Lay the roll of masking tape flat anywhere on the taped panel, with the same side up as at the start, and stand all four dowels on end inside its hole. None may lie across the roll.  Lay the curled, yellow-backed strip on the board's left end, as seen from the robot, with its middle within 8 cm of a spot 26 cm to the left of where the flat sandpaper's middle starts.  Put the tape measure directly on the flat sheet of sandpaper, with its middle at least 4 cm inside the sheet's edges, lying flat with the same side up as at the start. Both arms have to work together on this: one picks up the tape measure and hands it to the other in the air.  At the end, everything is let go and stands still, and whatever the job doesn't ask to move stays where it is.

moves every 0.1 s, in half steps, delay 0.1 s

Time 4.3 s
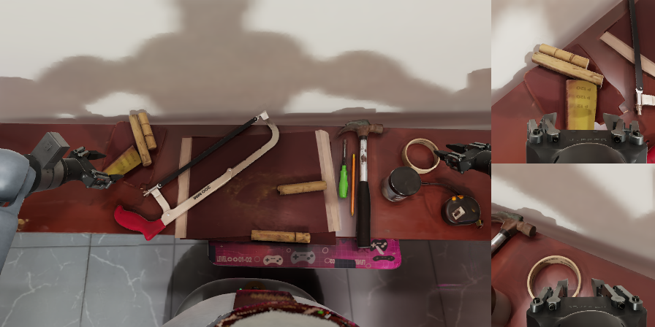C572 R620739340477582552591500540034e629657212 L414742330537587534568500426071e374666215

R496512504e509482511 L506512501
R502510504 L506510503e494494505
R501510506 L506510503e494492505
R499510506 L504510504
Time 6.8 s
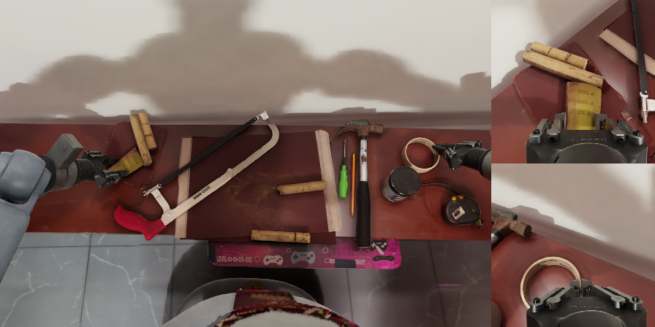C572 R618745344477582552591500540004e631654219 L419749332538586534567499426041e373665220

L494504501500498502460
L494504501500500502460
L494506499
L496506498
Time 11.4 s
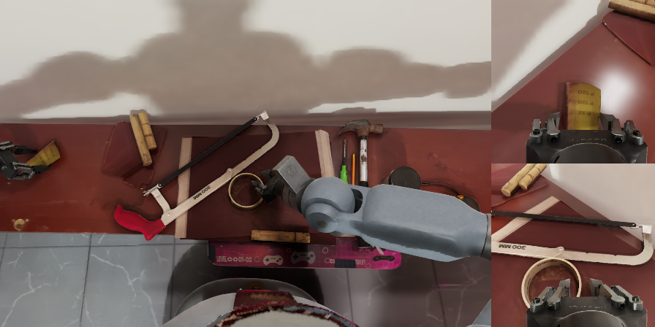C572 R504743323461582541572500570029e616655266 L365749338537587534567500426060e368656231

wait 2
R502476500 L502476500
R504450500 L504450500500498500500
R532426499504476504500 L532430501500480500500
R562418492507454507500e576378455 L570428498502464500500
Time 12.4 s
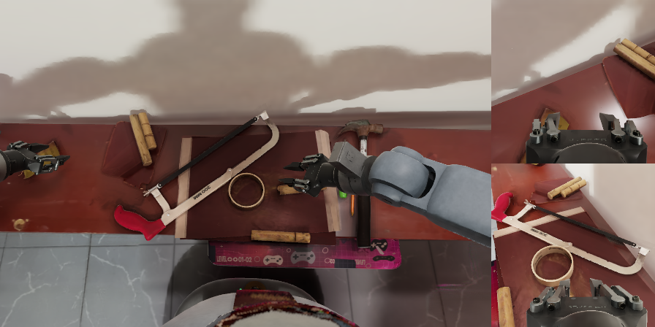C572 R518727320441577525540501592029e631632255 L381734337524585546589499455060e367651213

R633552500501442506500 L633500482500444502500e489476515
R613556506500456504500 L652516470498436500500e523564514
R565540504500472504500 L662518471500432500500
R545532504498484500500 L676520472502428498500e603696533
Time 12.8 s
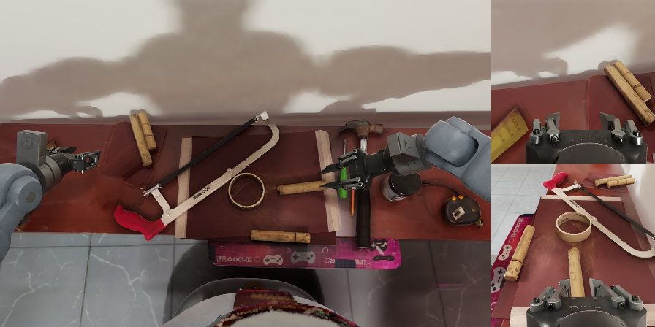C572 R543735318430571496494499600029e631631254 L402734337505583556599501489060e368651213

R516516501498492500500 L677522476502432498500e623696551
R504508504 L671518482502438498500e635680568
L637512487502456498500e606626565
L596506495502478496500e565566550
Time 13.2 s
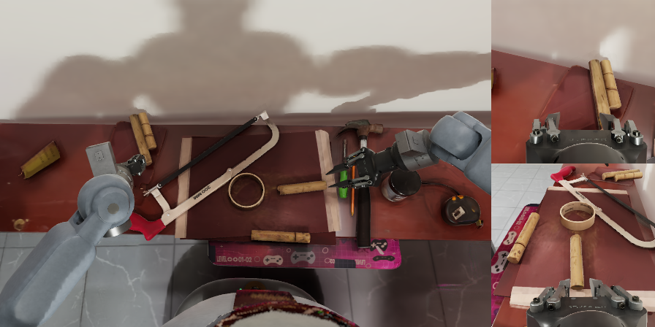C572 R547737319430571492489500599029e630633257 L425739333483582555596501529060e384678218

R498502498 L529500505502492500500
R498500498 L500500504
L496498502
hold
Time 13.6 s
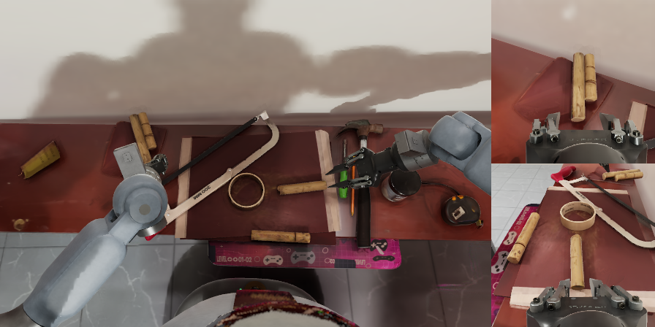C572 R547738319430571492489500599029e630633257 L433739333480582554594499535060e391685224

hold
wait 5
R492512497500500500512 L497514506500502500481
R485524493500498500512 L493528513500502500481
R479532492500498500509 L487536515498502502486
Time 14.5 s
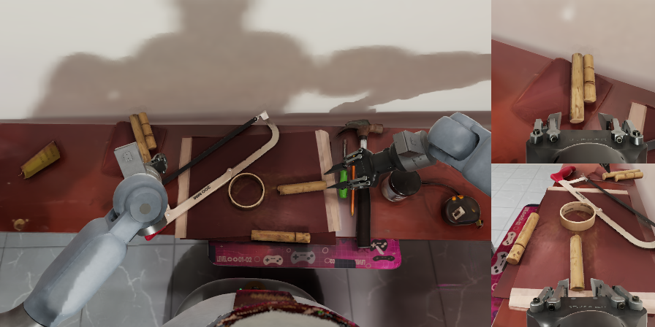C572 R546738319430571492489500599033e629633257 L434740334481582554594499535056e391685224

R482530496 L488534517500502502495e484486520
R488522497 L491524513e482484520
R494516499 L491516507
R498508502 L498508504
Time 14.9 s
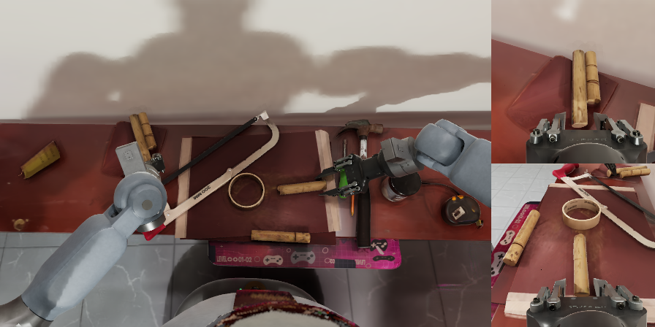C572 R541744317430571491488500599041e628636260 L432746337481582555594500533043e389684226

R502504502
R504502504
R504502502
R502502502
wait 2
R502502502500500500460 L500500500500498500460
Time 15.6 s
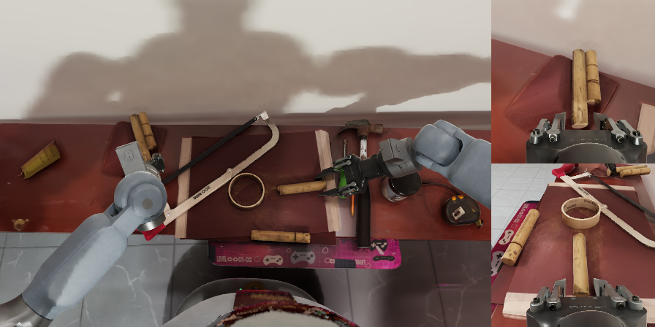C572 R541744317430571491488500599041e627636260 L432747337481582555594500533042e389684227

R500502500500500500460 L500502500500498500460
R498502500500500500470 L500502500500500498469
R498502498500500500478 L500502500498500498477e493494507
R498502498500500500478 L498502498498500500477
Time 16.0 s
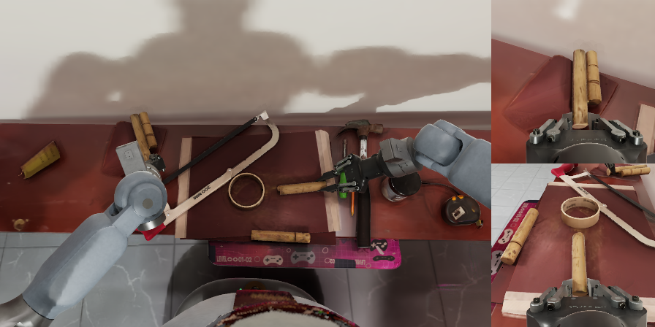C572 R541744317430571492488500599022e627636260 L432747338481582555594499534023e389684227

R500502498500500500478 L496502498500500502477
hold
hold
hold
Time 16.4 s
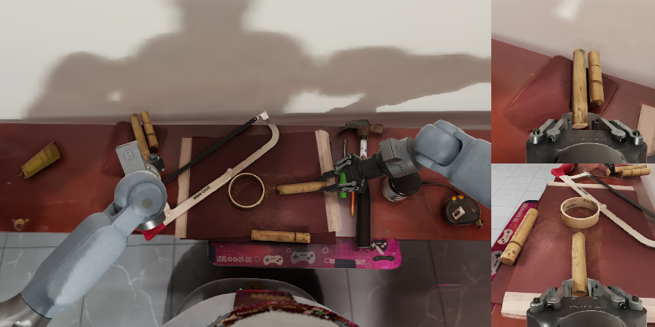C572 R541744317430571492488500599022e627636260 L432747338481582555594500534023e388683227

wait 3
R504474500
R508448499
R511400505504498502490
R511370507508496501490
R488384505536480503490
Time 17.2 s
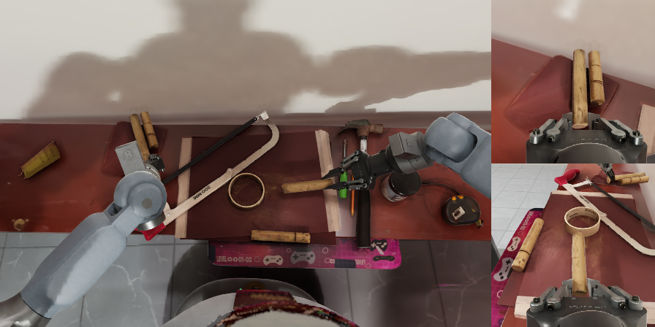C572 R544732317431572491487500599022e631631255 L431747338481582555594500534023e388683228

R464412499561464504490e524486438
R444444485569454504490e516502450
R442464485570452502490
R442474479568448498490
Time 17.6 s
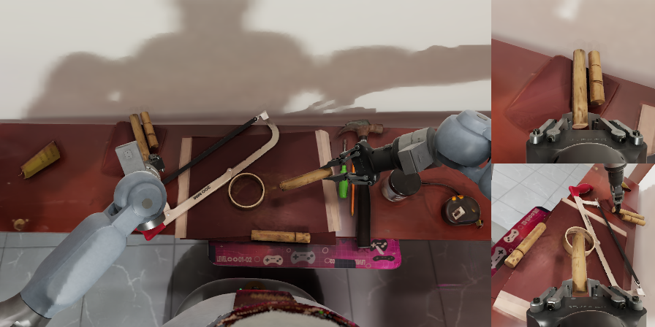C572 R539718318431573503467465588022e635627245 L431747338481582555594500534023e388683228

R444474485568446496490
R444474485566442494490
R448476485562442492490
R449476487560440493490
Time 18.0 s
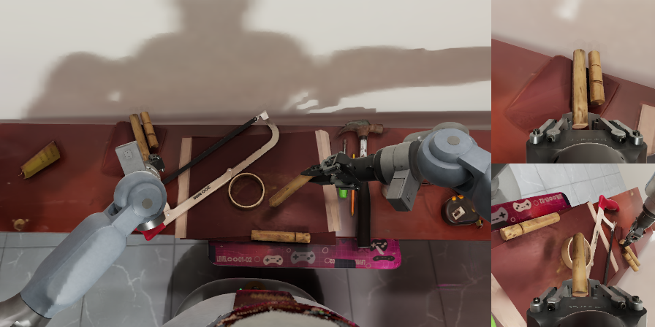C572 R528715315432572512435432534022e635628243 L431747338481582555594500534023e388683228

R451476486560438493490e495520509
R453478488560438493490e493520511
R453480488558436493490
R455480488556434493490
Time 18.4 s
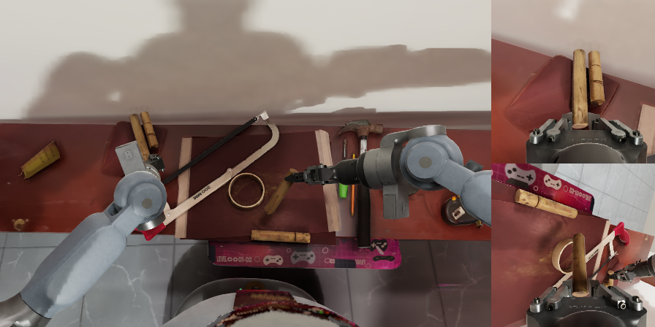C572 R520712313431571513428434478022e635630245 L431747338481582555594500534023e388683228

R457478492556434493490
R459478494554434495490
R459480492552432495490
R463486493552432497490
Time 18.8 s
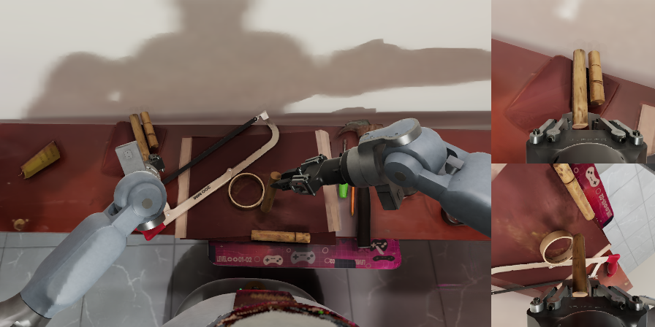C572 R510708310429571506455463419022e632632252 L431747338481582555594500534023e388683228

R464486497552432499490
R458506498544442500490e475492555
R450522499538450501490e469502559
R464530497520472500490
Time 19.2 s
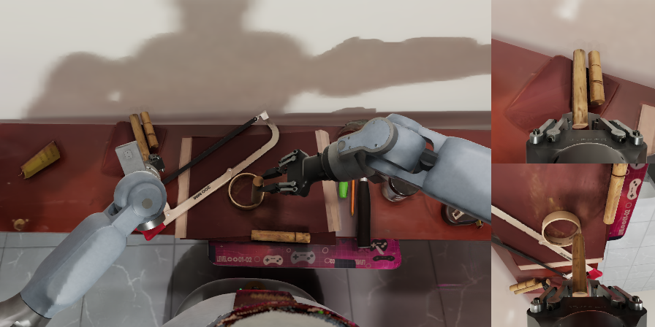C572 R502709308429570498499496400022e628631261 L431747338481582555594500534023e388683228

R476526502506492499490
R493516507
R496502504
R501498508
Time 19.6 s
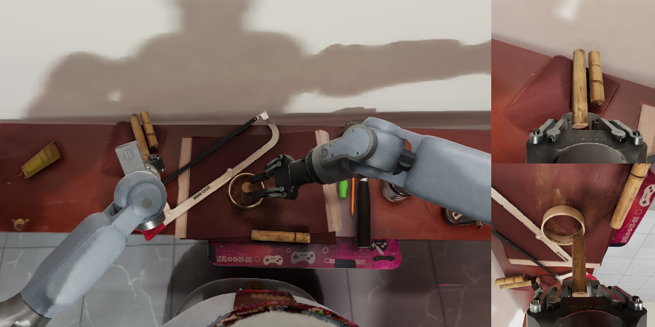C572 R497713307429571496507501400022e624633266 L431747338481582555594500534023e388683228

R501498506
R501498506
R501498506
R501498506
R500498504
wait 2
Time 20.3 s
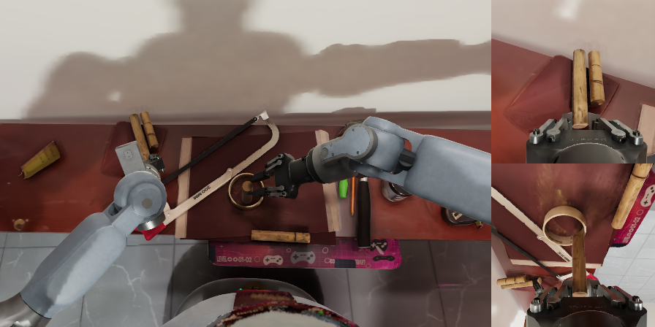C572 R497713307429571496507502400022e624633267 L431747338481582555594500534023e388683228

hold
R500502504
R503508506
R502512504
R502514500
R500514498
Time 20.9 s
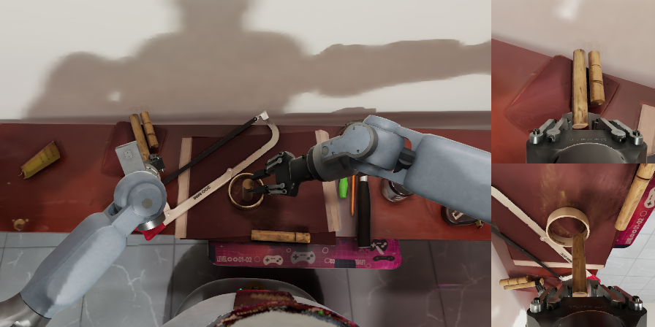C572 R498714309429571497506502400022e624633267 L431747338481582555594500534023e388683228

R500514498
R500516496
R500516496
R500516496
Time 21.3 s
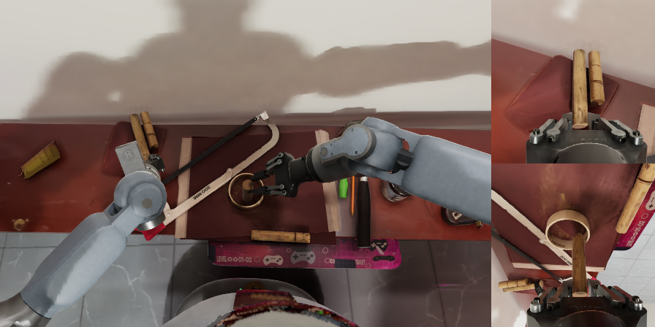C572 R498716309429571497507502400022e624634267 L431747338481582555594500534023e388683228

R500516498
R502516498
R502516498
R500516496
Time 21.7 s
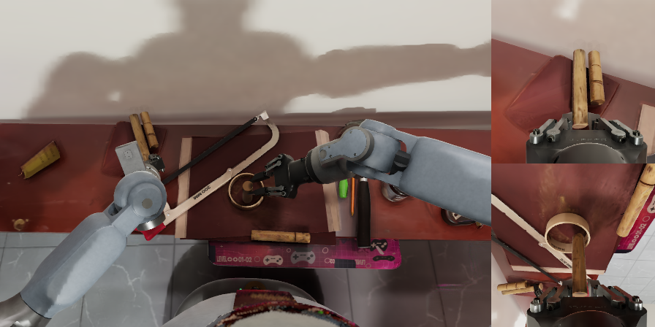C572 R498718309429571497507502400022e623635267 L431747338481582555594500534023e388683228

R500514496
R500514496
R500516498
R500514496
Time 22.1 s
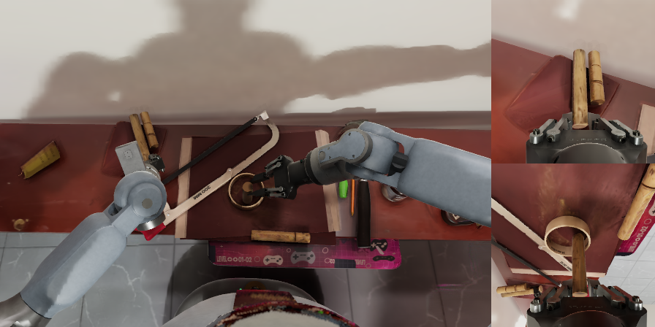C572 R498721309429571497506502400022e623636268 L431747338481582555594500534023e388683228

R502512496
R502512496
R500514496
R500512496
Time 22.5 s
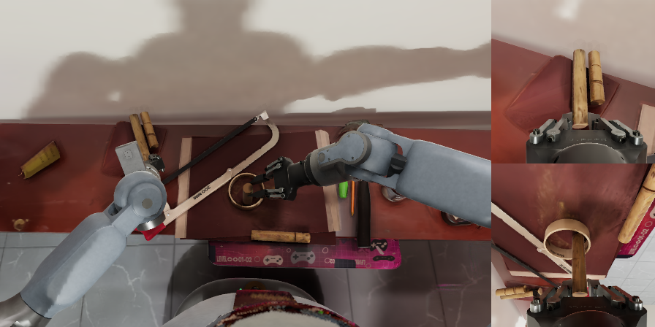C572 R498722309429571497506502400022e623637268 L431747338481582555594500534023e388683228

R500512496
R500512498
R500512498
R500500500
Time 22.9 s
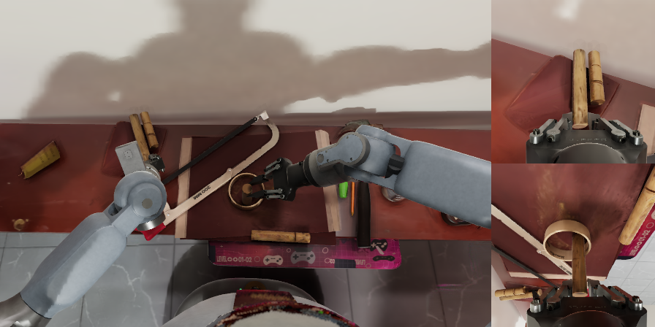C572 R497724309429570497507502400022e622637268 L431747338481582555594500534023e388683228

R500500500
hold
hold
hold
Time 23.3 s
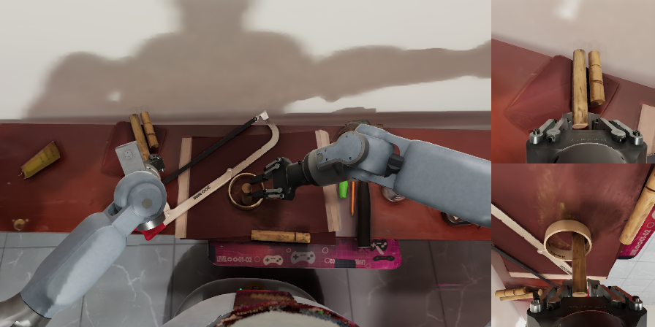C572 R497724309429571497507502400022e622637268 L431747338481582555594500534023e387682228

hold
R500502498500500502514 L505474491500502500490
R500502498500500502511 L508446481500504502490
R522482500500500500509 L525424486506538518490
R540462502 L537420491509570531490
R550454495478526500500 L543440490509580537490e416392530
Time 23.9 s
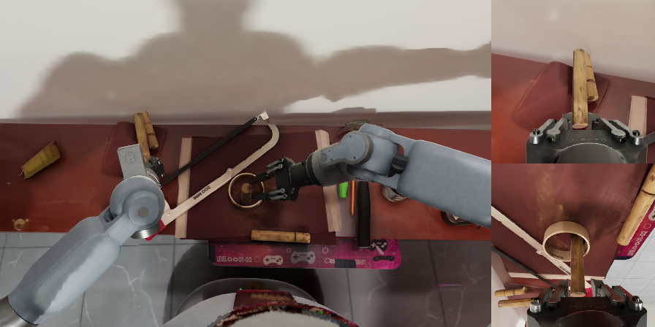C572 R500722309429571496507502400032e624636266 L434739334483580557598509516023e382676228

R551460481454550500500 L544450496512582539490e425386537
R542482474444558499500 L540456498514582541490
R530496473442560499500 L542458496516582541490
R526504472442562499500 L542460494516580541490
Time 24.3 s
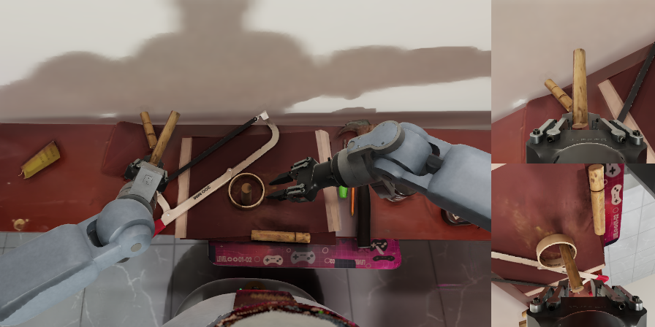C572 R509716306429570498472469409032e630633256 L442731332499573569584538461023e369656233

R528508471442562497500 L540460494518578543490
R527512469440562500500 L540460494522578542490
R528514471440562500500 L541462492522578542490
R529518471440562500500 L542460494524576542490
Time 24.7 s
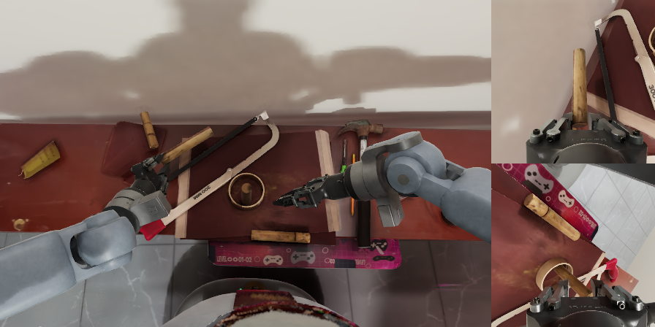C572 R515717301429570500438437454032e633633248 L450724330519566573535565432023e363639235

R528518471442562499500 L542458494528576540490
R529526471440562500500 L540460494532576539490
R527528469440562500500 L538462495534576541490
R531532471440562500500 L538464495536574539490
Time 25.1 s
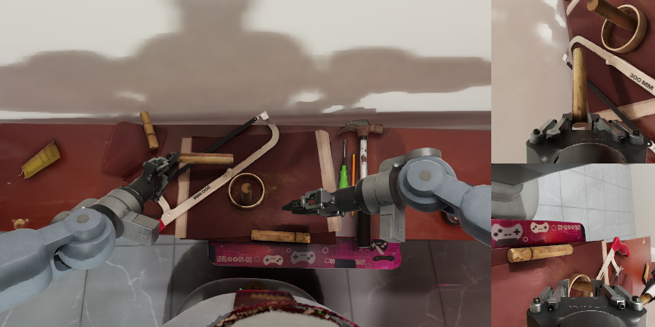C572 R520721297429570502431430517032e636631241 L459718328541560568475580445023e361629234

R529534469440562501500 L536462497538574537490
R531538469438562502500 L534464497540572537490
R533540471438562500500 L532460499543572536490
R536544473438564500500 L536460497545572532490
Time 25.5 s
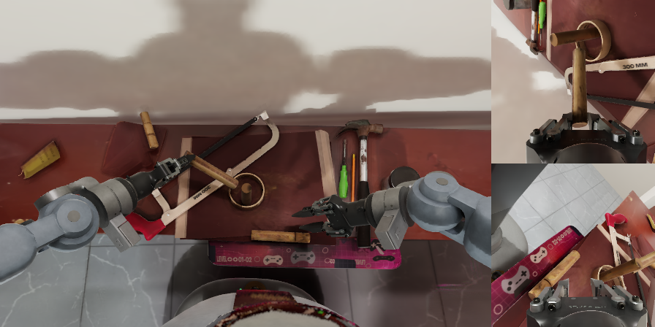C572 R525726292428570503450445567032e637629236 L466712325558557558438577485023e360625232

R533546471438564502500 L536460501547572530490
R533546471444556501500 L538460501549572528490
R530542473450548501500 L538458501551572525490
R522530482466532499500 L536460499550572524490
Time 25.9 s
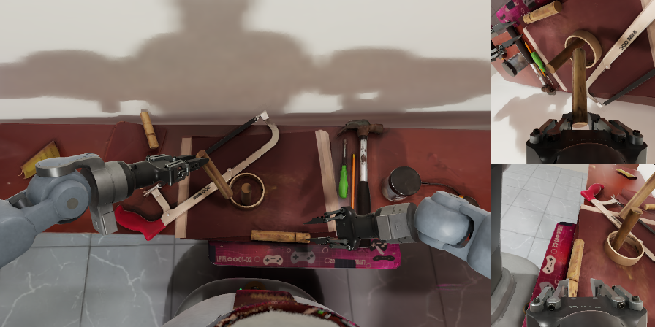C572 R531734287428570505493486599032e637629233 L475705322574556538433553552023e361627235

R517522486480520498500 L538460501552572521490
R509512491490510499500e501506490 L544468502554572517490e518562543
R505508493e501506490 L550474501553572513490e525570554
R504504498 L563510504541554508490
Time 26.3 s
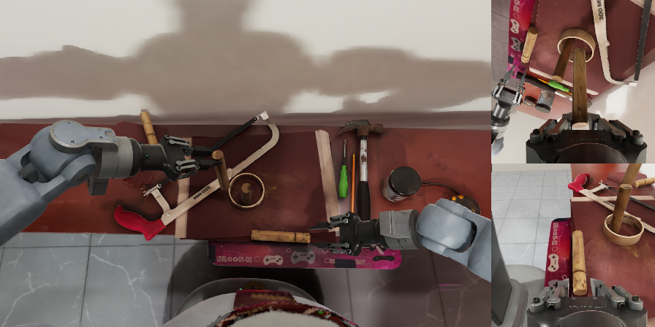C572 R533738285429570505506499600032e638629231 L483700320580557518464522591023e363635241

R504504498 L575534511531538505490
R504504498 L561534504516520503490
R504502498 L535520509506506499490
L513508509
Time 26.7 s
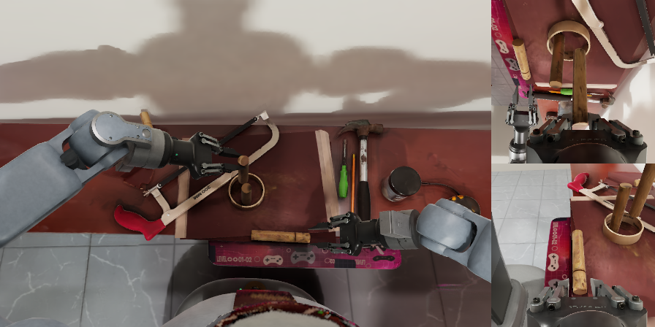C572 R533738285429570505506499600032e638630231 L496706319581558506493501600023e370648253

L507500505
L501494506
L503494506
L502494504
L502494504
L502494504
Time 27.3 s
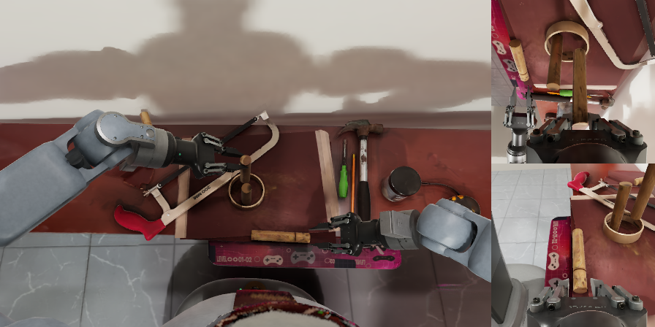C572 R534738285429571505506500600032e638630231 L497707320581558506493500600023e371650254

L502496502
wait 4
R498504500500500500510 L498502498
R498510500500500500510 L497506494
R498508500500500500507 L495508494
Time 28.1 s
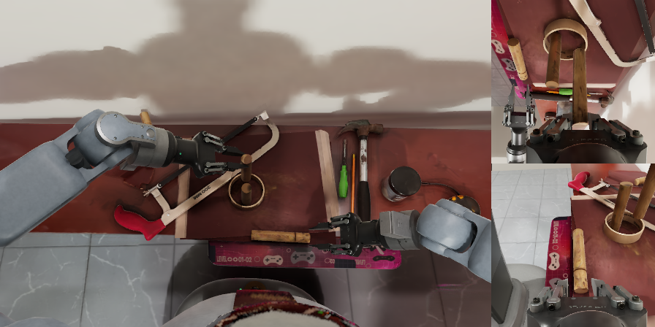C572 R534738285429571504506500600035e638630231 L497706320581558506493499600023e371650254

R498510502 L493512493
R496510502 L493514493
R498510500 L493512495
R498510500 L496512496
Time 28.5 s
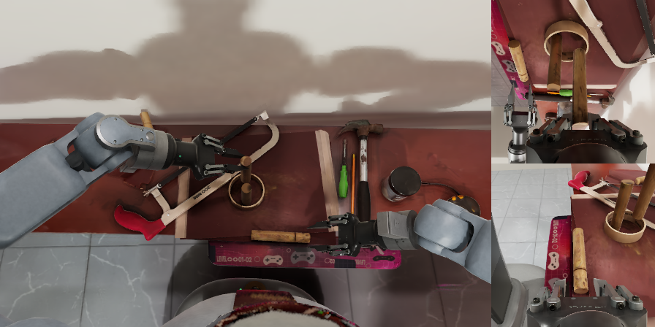C572 R533740285429571504506500600041e637631232 L497707319582557506493499600023e370650253

R496512500 L496514496
R496508500 L496514496
R498508500 L496514498
R496510502 L496516498
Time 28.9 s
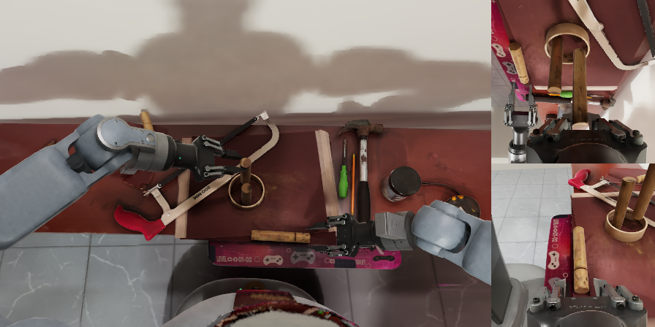C572 R532741285429571504506500600041e637632233 L497709319582558506493499600023e370650253

R496510500 L498514498
R496510500 L500514498
R496510500 L500514498
R496508502 L498512496
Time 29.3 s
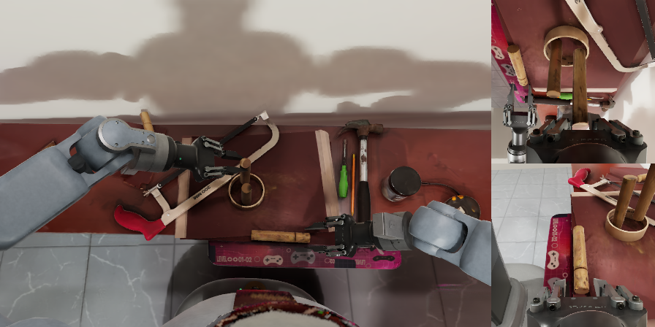C572 R532742285429571504506500600041e637633233 L497711319582558506493499600023e371650253

R496510502 L498512496
R496512500 L498516498
R498510500 L498514498
R496508500 L498514498
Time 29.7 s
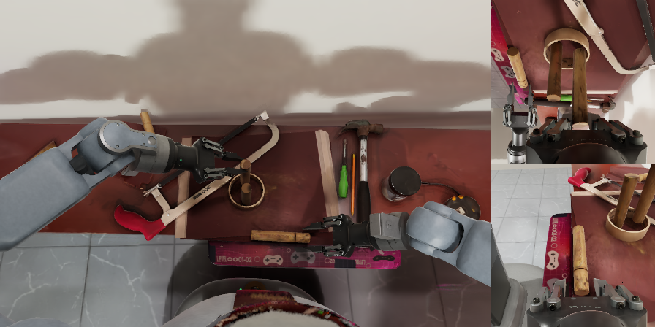C572 R531743285429571504506500600041e636634234 L496712319582558506493499600023e371651253

R494510503 L498514498
R496508500 L498514496
R500506500 L498514496
R502504500 L500516498
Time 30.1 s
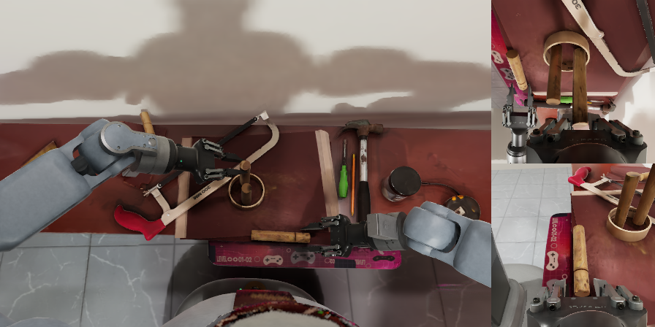C572 R530744285429571504506500600041e636635235 L496714319582558506493499600023e371651253

R502504500 L500512498
L498512498
L498512498
L498514496
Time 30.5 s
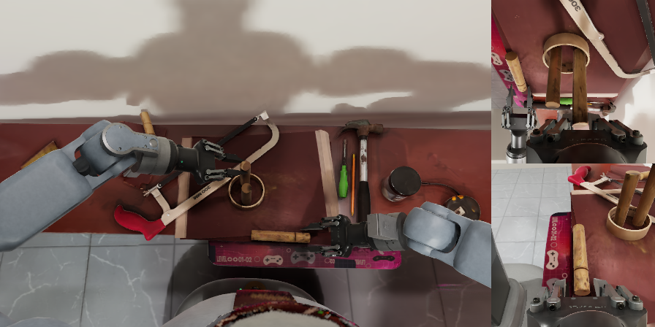C572 R530745285429571504506500600041e636635235 L497715319582558506493499600023e371652253

L498514496
L498514496
L500514498
L498516496
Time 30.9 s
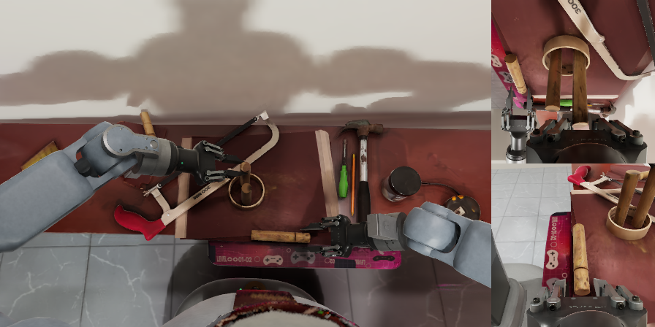C572 R530745285429571504506500600041e636635235 L497716319582557507493499600023e371652253

L496518496
L500500500500500500490
hold
hold
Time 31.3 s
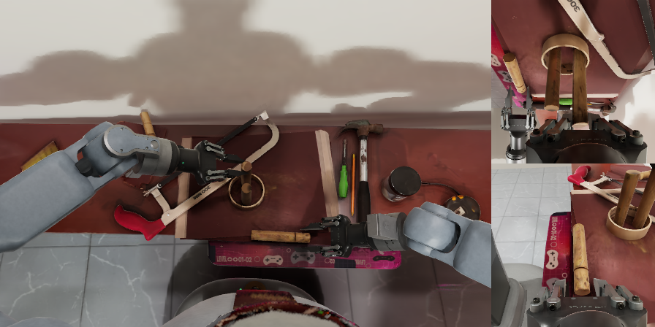C572 R530745285429571504506500600041e636635235 L497716320582557507493498600023e372653254

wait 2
R500500500500500500460 L498502500500500500514
R498502500500500500460 L498502500500500500511
R498502500500500500470 L500502500500500500509
R500502500500500500478
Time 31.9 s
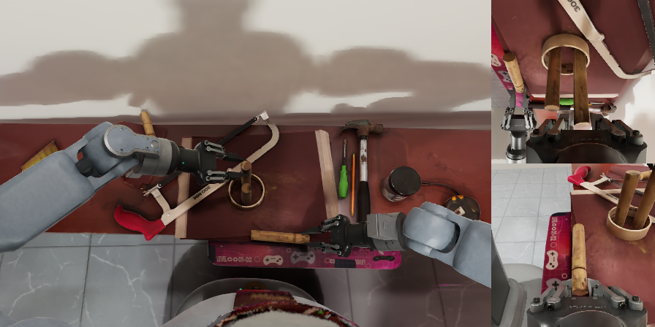C572 R530745285429571504506500600023e636635235 L497716319582557507493498600031e372653254

R502502500500500500478
R502502500500500500478
R510476499 L478486498498498500509
R518452498502498500490 L453470496498498500509
